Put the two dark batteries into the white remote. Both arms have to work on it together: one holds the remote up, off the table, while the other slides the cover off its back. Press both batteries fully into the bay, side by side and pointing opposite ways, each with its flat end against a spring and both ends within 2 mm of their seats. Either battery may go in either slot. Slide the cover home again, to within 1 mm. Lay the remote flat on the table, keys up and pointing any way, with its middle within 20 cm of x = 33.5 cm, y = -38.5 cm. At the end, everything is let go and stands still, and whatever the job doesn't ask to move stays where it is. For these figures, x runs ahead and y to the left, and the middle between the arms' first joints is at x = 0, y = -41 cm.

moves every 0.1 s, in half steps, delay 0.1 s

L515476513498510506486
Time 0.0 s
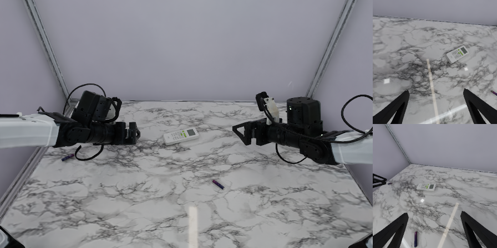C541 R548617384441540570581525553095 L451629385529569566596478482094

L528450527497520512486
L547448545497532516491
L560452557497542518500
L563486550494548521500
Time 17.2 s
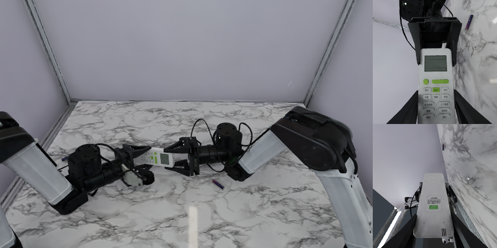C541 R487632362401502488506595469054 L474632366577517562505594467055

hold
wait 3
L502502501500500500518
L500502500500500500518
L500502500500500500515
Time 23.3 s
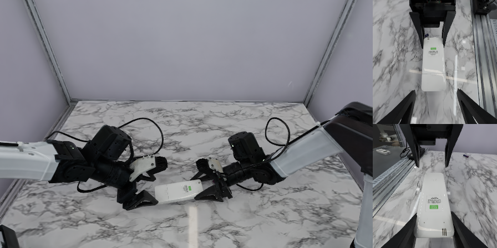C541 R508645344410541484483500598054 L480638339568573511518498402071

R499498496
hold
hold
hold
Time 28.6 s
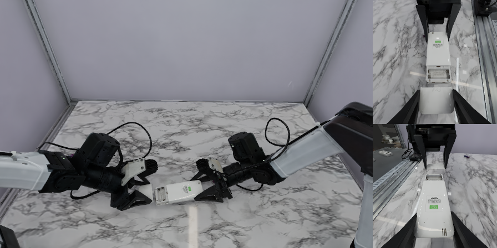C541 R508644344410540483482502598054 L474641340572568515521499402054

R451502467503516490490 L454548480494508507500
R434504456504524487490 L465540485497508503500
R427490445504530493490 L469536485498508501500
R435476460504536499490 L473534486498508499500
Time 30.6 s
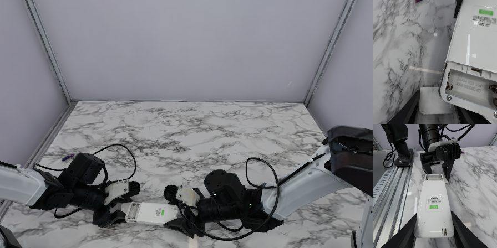C541 R490645325412546511514502599054 L461658336566574513519500402054

R487478502503504509490 L504500495497502495500
R489482503503502509490 L504498495
R491482503502500507490 L504498495
R491482503502500507490 L504498495
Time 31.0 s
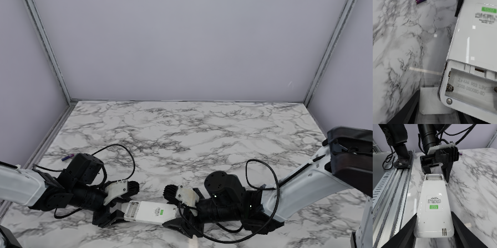C541 R490644325411544513515502599054 L460658336568573513519499402054

R493486502 L503498497
R496496499
R501506498
R502510499
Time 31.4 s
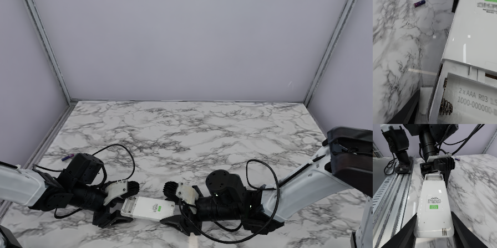C541 R488641325409539514516501599054 L461658335569571511517498402054

R502510499
R502510499 L498504501
R502510499
R502510499
R501506498
R501506498
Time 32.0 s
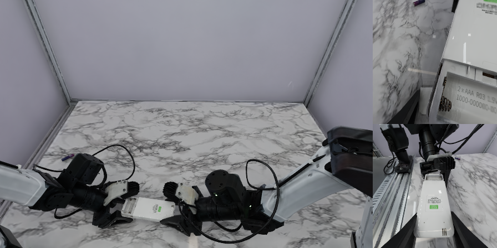C541 R488642325410541514516501599054 L461658335569572511517498402054

R502504501
R502504501
L501498504
L501498502
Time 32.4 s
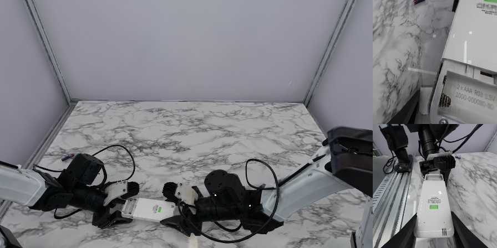C541 R489642325410542514516501599054 L461659335568572511518498402054

L501498502
L501498502
R520500495 L501498504501500498517
R540500493 L501498504501500498517
R553500489 L501496502501500498513
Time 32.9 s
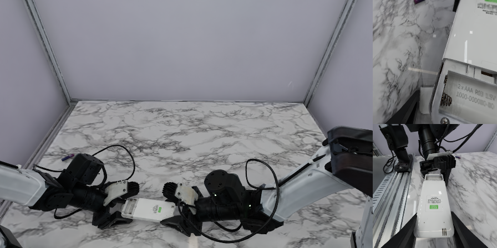C541 R489642325410542514516501599054 L461659335568572511518498402063

R560498486
R543494494 L486482498
R525492501503500505490 L471468493
R514492502505500506490 L453448490
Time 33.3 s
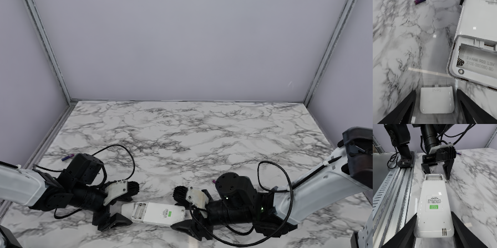C541 R495643323411544513515502599054 L460658336568572512519498402070

R510492501505500506490 L443440481
R510492501505500506490 L467436486496512505500
R510492501505500506490 L495434494493518508500
R508492502503500505490 L518432503493522510500
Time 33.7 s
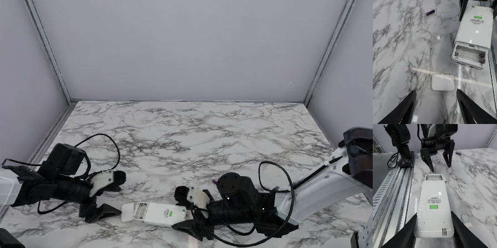C541 R496643323411544513515502599054 L454647338569570518522503403070

R503488503503500505490 L530442513495524511500
R499488504 L537456515494526513500
R500494500 L546464522495530515500
L533478510497524512500
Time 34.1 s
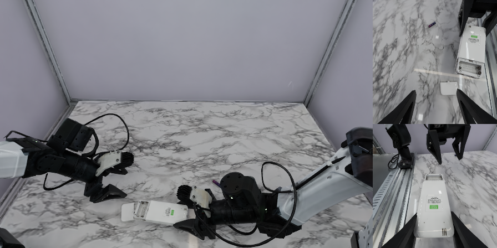C541 R497642323410542514516501599054 L460636345567573513514505401070

R502506499 L535480515500524513500
R502504501 L539482516502524513500
R500504500 L556476531506528516500
R500504500 L541482525505522512500
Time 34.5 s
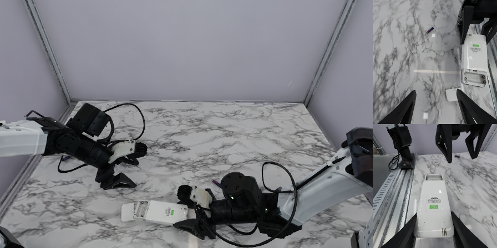C541 R497642323410541514515501599054 L467632350565575507504506400070

L539488522506522514500
L542494521506522516500
L559490532507528519500
L544494521506522514500
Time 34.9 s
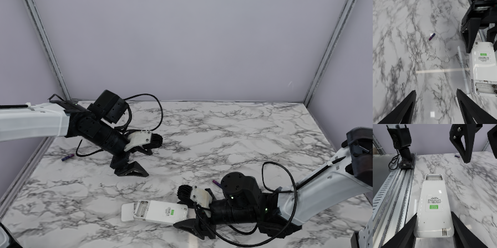C541 R497642323410541514515501599054 L476629357563578504494510401070

L541502516506522516500
L544508513505524518500
L564504523509530519500
L548506514506524514500
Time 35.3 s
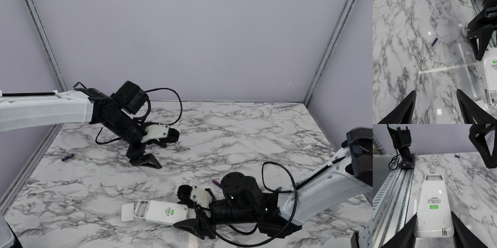C541 R497642323410541514515501599054 L486627363560580501484514402070

L542514506506526516500
L545518503505526518500
L567518512509532519500
L550520500506526516500
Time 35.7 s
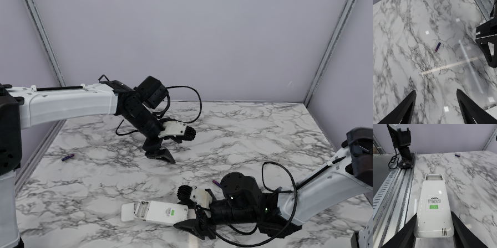C541 R497642323410542513515501599054 L497628367556583499473517405070

L543532490505528518500
L541536489506528521500
L559534497511532520500
L566548488511536520500
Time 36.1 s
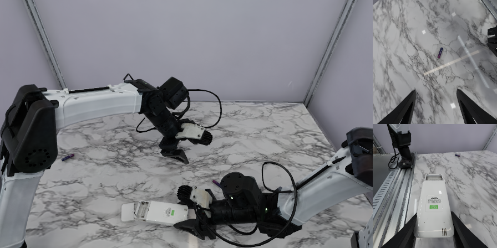C541 R497642323410542513515501599054 L508631369552585496461520410070

L558560473508538523500
L546560470508536523500
L524544476505526520500
L511540476503522518500
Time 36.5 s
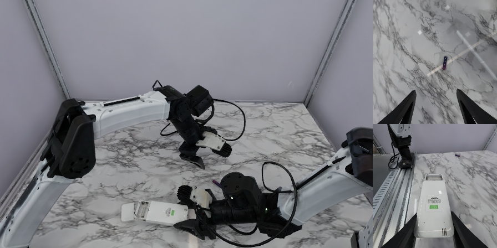C541 R497642323410542513515501599054 L521639368547588494446523419070

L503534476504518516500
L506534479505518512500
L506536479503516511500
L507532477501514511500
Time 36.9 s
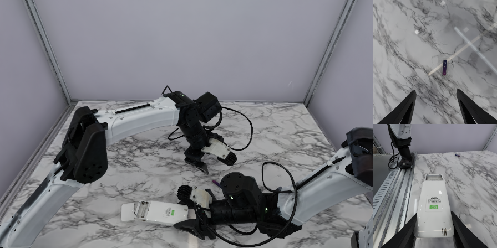C541 R497642323410542513515501599054 L524643367543590493440522423070

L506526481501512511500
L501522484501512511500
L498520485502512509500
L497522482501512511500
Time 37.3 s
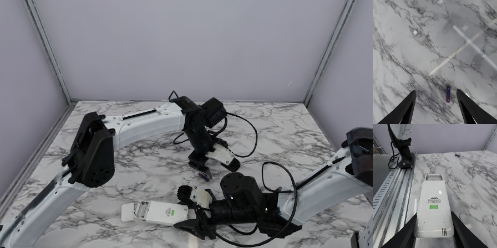C541 R497642323410542513515501599054 L527647366541591492437523426070

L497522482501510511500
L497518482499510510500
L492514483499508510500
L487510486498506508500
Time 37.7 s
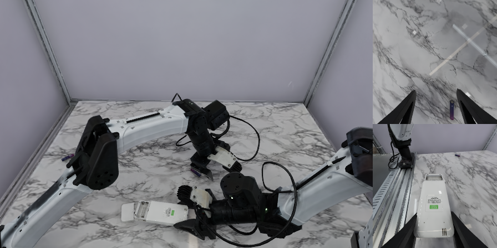C541 R497642323410542513515501599054 L529649365540591492435523427070

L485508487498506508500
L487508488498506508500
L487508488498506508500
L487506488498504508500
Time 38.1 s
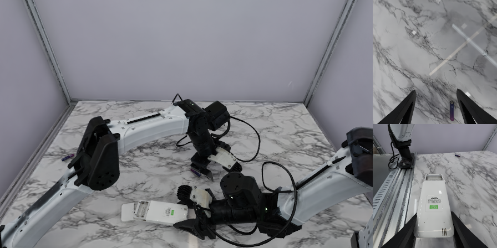C541 R497642323410542513515501599054 L528649365540591492434522428070

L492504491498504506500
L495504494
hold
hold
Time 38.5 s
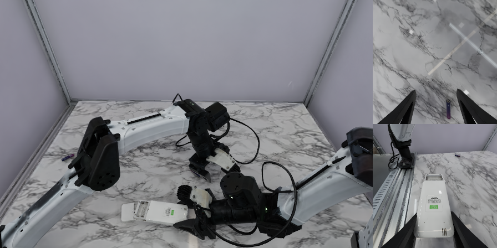C541 R497642323410542513515501599054 L527649363537592490432519429070

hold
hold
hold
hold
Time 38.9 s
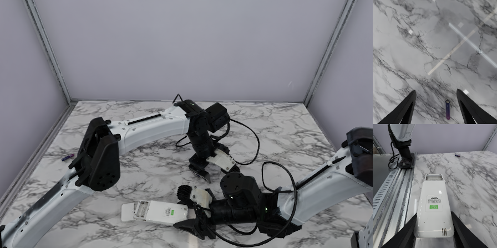C541 R497642323410542513515501599054 L527650363536593490432519429070

L502496501
L502496501
L487482502510494509495
L470468504519490520495
L455464505528486531490
L447456509533482537490
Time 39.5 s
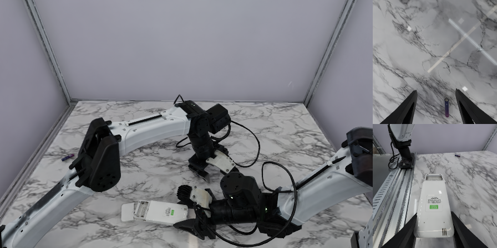C541 R497642323410542513515501599054 L525651363531595494431518430065

L443452517539480537490
L443448523540478533490
L450458521532482526490
L456466521525484520490
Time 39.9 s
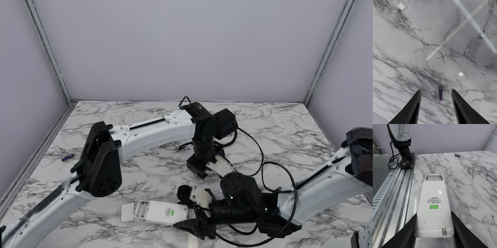C541 R497642323410542513515501599054 L520650364514598511432517429050

L463474518521486514490
L470478518518488509490
L473482513516490509493
L480478513517492505500
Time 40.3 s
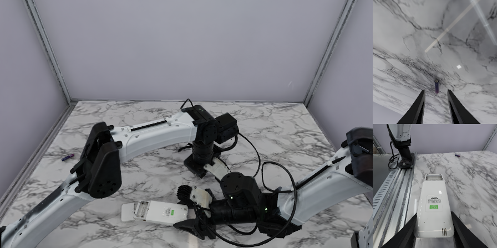C541 R497642323410542513515501599054 L515652365503598518432515428036

L489472516518492501500
L492470514516492501500
L498464514514492496500
L499464512512494495500
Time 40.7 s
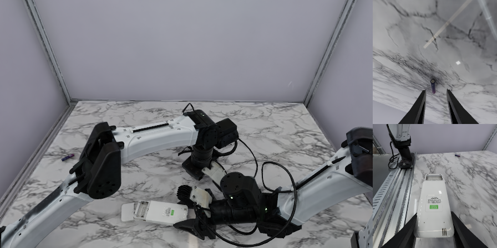C541 R497642323410542513515501599054 L513654366498597522432515428035

L499466510508494494500
L498466508508494494500
L498466506508494494500
L498466506506494493500
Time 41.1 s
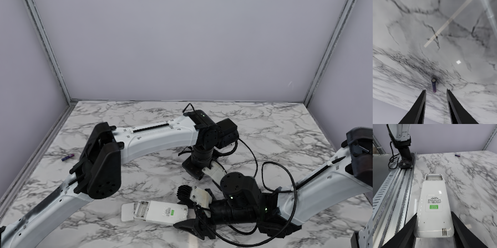C541 R497642323410542513515501599054 L513653366497597524433516428035

L500466506506496493500
L503472505506498495500
L501486502
hold
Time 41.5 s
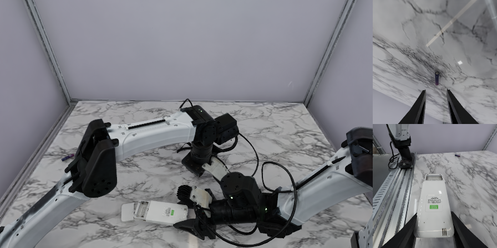C541 R497642323410542513515501599054 L513648367500596527435521427035

L498510499
L499510498
L499510498
L499510498
L499510498
L498510499
L498510499
L498508499
L498508499
L498508499
L498508499
L498508499
L498508499
L498508499
L498508499
L498506499
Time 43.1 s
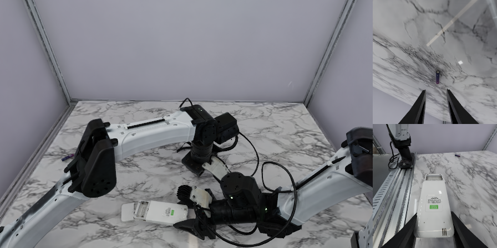C541 R497642323410542513515501599054 L513648367500596528435521427035

L498504499
hold
hold
hold
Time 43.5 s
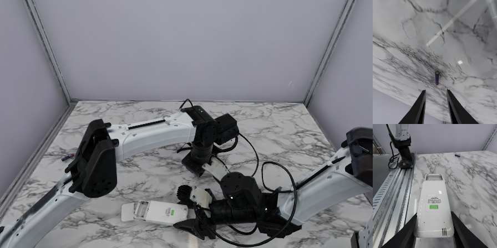C541 R497642323410542513515501599054 L513649367499596527435520427035

L504514499498500499495
L509526498498500499495
L511536497498500499493
L513538498
L515526498
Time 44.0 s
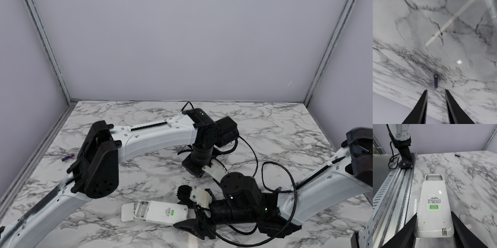C541 R497642323410542513515501599054 L513652367498596526435519427028

L513520500
L512518501
L510520501
L510522503
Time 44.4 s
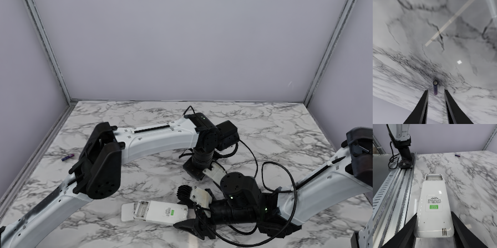C541 R497642323410542513515501599054 L514655367498596526434519427027

L508526502
L508520502
L508514502
L508508502
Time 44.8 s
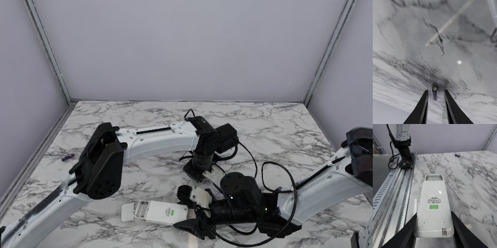C541 R497642323410542513515501599054 L514658367498596526434519427027

L508504502
L506504502
L506504502
L504504499
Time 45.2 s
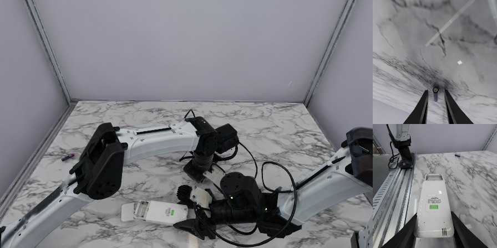C541 R497642323410542513515501599054 L514658368499596527434519427027

hold
hold
hold
hold
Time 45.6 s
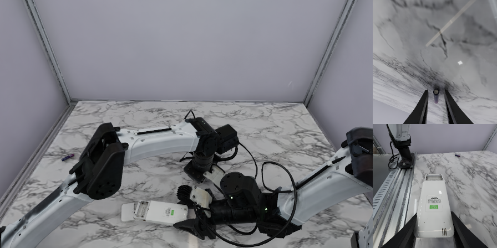C541 R497642323410542513515501599054 L515659368499596527434520427027

L500500500500498500495
L500500500500498500495
L500498500500498500490
L501498498500500500490
L500498500500500500490
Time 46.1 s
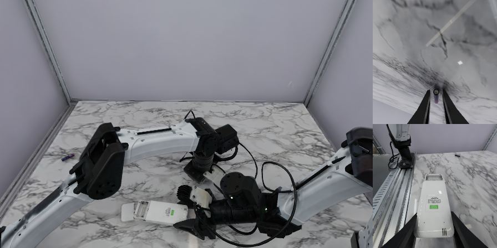C541 R497642323410542513515501599054 L515659368499596527435520427017

L500500500500500500493
L500498500500500500494
L500500500500500500495
L500498500500500500495
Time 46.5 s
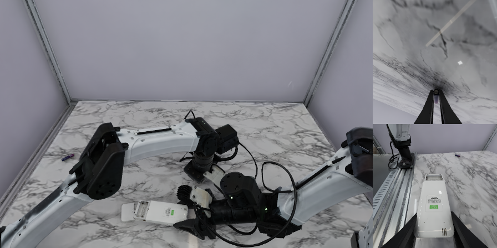C541 R497642323410542513515501599054 L515659368499596527435520427009

L500498500500500500495
L500498500500500500505
L500498500
L500500500
L500500500
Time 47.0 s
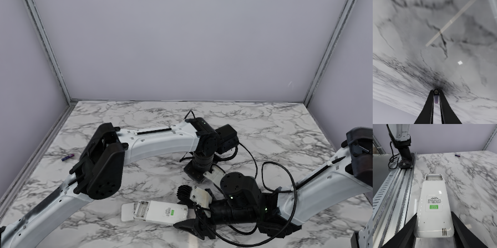C541 R497642323410542513515501599054 L515659368499596527435520427009

L500498500
L500488500
L500476500
L502452501
L502430501
L488420499499486496500
L471424493497472495500
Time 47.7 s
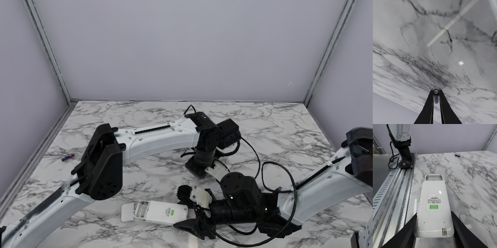C541 R497642323410542513515501599054 L516652369501596528435522427009

L455442489493458494500
L455436489495450488500
L457428491497446482500
L460420494500444479500
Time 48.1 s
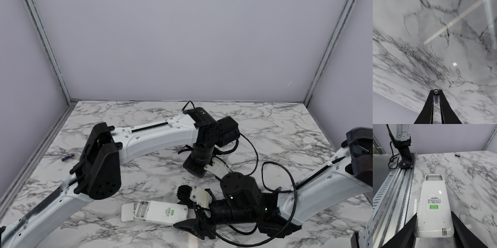C541 R497642323410542513515501599054 L512650366496597525448520417009

L465422500500442477500
L466430502500440477500
L465442500500438477500
L461448497498438479500
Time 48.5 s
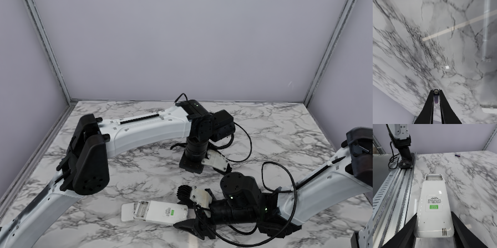C541 R497642323410542513515501599054 L507644365496597524472522407009

R509518513503494497490 L466446496499438477500
R515534527505486491490 L471442500501440475500
R521548542506478487490 L471444500503440476500
R524550547508474488490 L471446498503440476500
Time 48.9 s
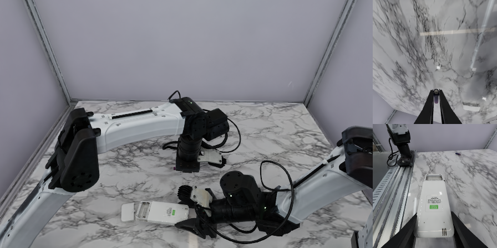C541 R498645326411544512514500599054 L502642363493597522499522402009

R524546540505466489490 L473450498503438476500
R528548533503462488490 L475452499503438476500
R532546532500458492490 L476454497503438476500
R538544532497456495490 L476456497503438476500
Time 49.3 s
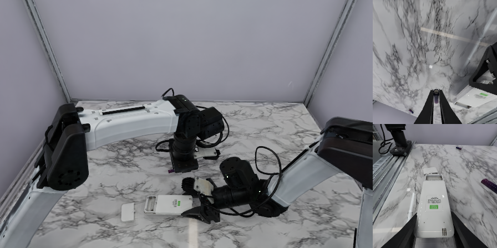C541 R501651337412547505504497600054 L498640360493598520526521406009

R539548524494458498490 L476456495503438476500
R537552517491460502490 L478456496503438476500
R526538495491468502490 L478460496505438476500
R519526478490476499490 L476462495505438476500
